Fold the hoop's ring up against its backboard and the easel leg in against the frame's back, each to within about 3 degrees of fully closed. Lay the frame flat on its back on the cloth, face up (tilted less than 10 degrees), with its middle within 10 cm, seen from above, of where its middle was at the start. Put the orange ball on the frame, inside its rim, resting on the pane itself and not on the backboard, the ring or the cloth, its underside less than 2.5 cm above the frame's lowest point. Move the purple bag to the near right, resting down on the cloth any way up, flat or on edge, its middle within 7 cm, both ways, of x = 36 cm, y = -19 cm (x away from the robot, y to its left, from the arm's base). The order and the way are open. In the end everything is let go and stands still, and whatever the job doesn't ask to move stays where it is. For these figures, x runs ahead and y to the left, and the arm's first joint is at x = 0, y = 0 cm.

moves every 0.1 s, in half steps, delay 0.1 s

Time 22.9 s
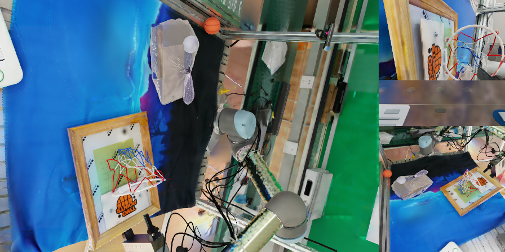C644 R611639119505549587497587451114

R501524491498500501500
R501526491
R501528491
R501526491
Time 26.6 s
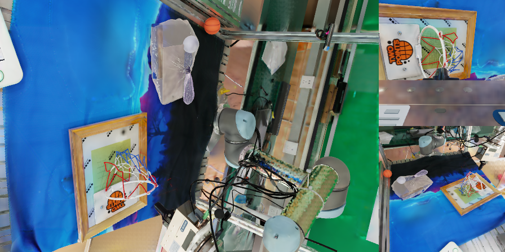C644 R613615141502593536495536407000

R501508532494500500500
R501508532494500500500
R501508532494500500500
R501506523
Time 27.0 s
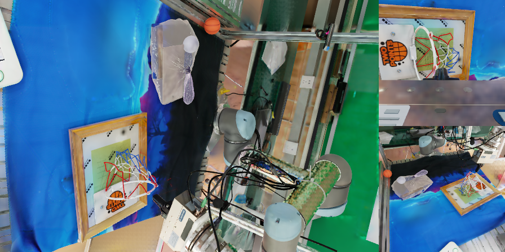C644 R613616146502594533495533406000

R500514515
R500524511
R500532511
R500532511497502499500
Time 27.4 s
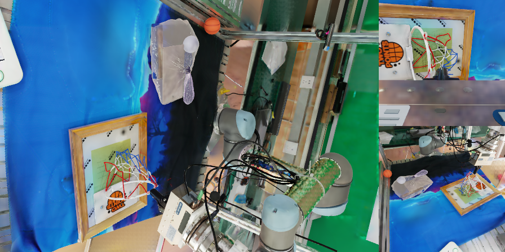C644 R613620149502595532495532405000

R500528511
R499528498
R500528485
R499528477502500499500
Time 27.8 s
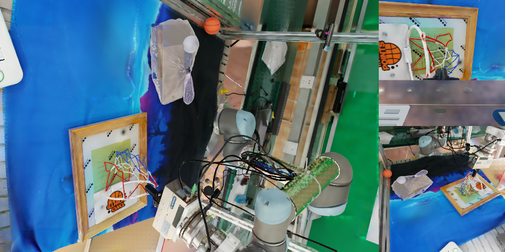C644 R613624149502595531495531405000

R499522483
R499510481
R498502475503500501500
R497498467504500500500
